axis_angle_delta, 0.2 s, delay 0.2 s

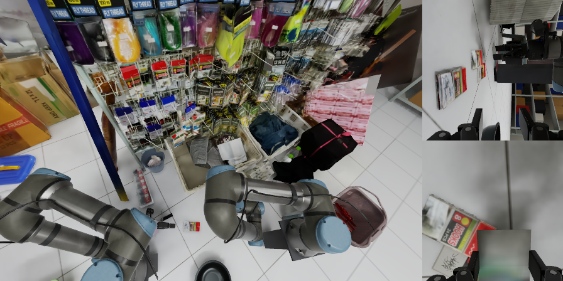R 176 -123 55, -5 1 -100, 34 -94 -2, 59. L 169 230 114, -16 -97 -17, -3 -17 99, 44. Camera 49 112 1250, 53 -16 -84, -16 -98 8

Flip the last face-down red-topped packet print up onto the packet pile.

right position: 0.0 0.1 0.0; rotation: 0.06 -0.01 1.00 19.6; gripper: 4.8
left position: 0.0 0.0 0.0; rotation: 0.42 0.13 -0.90 0.1; gripper: 4.4
